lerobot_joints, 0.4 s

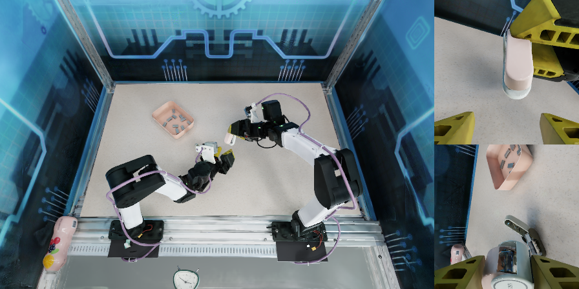R joints 19 93 59 -11 -45 34, 343 -56 158, 23 84 -50, 22 -54 -81, 34. L joints -60 103 29 65 -27 -32, 281 -27 122, 83 -53 -15, -42 -78 46, 52. Camera -169 -1 944, 50 1 -86, 1 -100 0
{"right_j1.pos": 19.4, "right_j2.pos": 93.1, "right_j3.pos": 59.1, "right_j4.pos": -10.8, "right_j5.pos": -44.7, "right_j6.pos": 34.0, "right_grip.pos": 37, "left_j1.pos": -60.0, "left_j2.pos": 103.0, "left_j3.pos": 29.4, "left_j4.pos": 64.7, "left_j5.pos": -27.1, "left_j6.pos": -32.2, "left_grip.pos": 56}

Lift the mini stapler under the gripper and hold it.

{"right_j1.pos": 19.3, "right_j2.pos": 93.4, "right_j3.pos": 59.3, "right_j4.pos": -11.3, "right_j5.pos": -44.4, "right_j6.pos": 34.1, "right_grip.pos": 31, "left_j1.pos": -57.8, "left_j2.pos": 106.0, "left_j3.pos": 35.0, "left_j4.pos": 65.2, "left_j5.pos": -25.0, "left_j6.pos": -30.3, "left_grip.pos": 56}
